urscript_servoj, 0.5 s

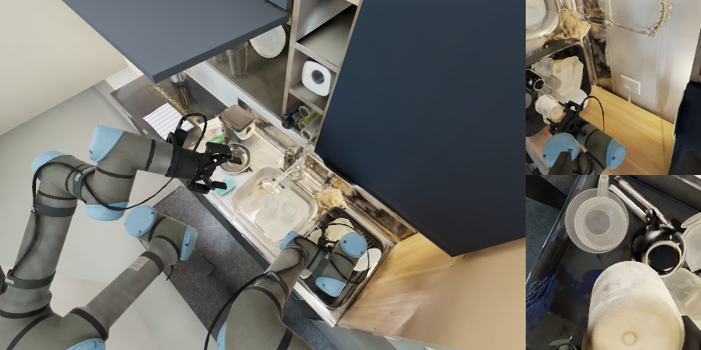R joints -81 -98 -131 -41 88 -109, 431 -335 228, 0 0 -100, 89 46 0, 69. L joints -68 -34 -116 -86 45 -65, 284 27 703, 64 -49 -59, 65 -6 76, 87. Camera 114 -256 1300, 33 33 -88, 71 -70 0
servoj([-1.4186, -1.7120, -2.2874, -0.7208, 1.5396, -1.8968]) # right
rq_move(55) # right
servoj([-1.1928, -0.5968, -2.0273, -1.5051, 0.7878, -1.1340]) # left
rq_move(1) # left

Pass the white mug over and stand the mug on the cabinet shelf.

servoj([-1.3413, -1.5918, -2.3028, -0.5235, 1.7319, -1.7264]) # right
rq_move(173) # right
servoj([-1.1934, -0.5978, -2.0261, -1.5044, 0.7884, -1.1353]) # left
